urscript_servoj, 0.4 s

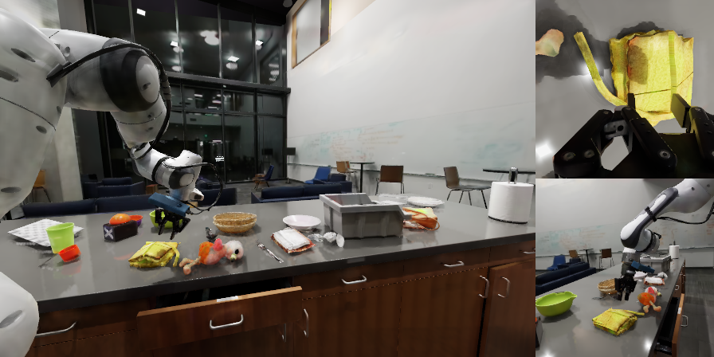R joints 12 24 18 -109 21 132 -9, 366 -526 101, 35 14 -93, 86 35 37, 46. Camera -337 -14 416, 44 -89 -12, -90 -44 -1
servoj([0.2106, 0.4132, 0.3095, -1.9073, 0.3746, 2.3082, -0.1511])
rq_move(121)

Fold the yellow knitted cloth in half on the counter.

servoj([0.2046, 0.3267, 0.3034, -1.8666, 0.3650, 2.1764, -0.1122])
rq_move(1)
